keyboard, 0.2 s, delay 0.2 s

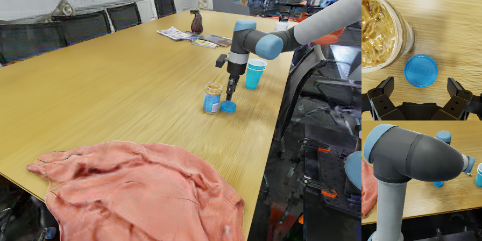R 240 463 824, 0 100 0, 38 0 93, 85. Camera 536, 2 60 80, 100 -4 0

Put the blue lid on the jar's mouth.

> a1 f20 x1
